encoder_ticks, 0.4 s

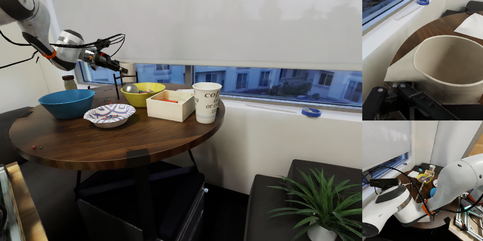R joints 57 54 -12 -64 -59 101 -66, 660 415 89, 65 -65 -40, -70 -71 2, 80. Camera 144 -484 252, 64 64 -42, 70 -71 -2
2693,2658,1914,1318,1372,3194,1300,80

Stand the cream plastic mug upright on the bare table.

2710,2661,1896,1283,1336,3213,1331,40
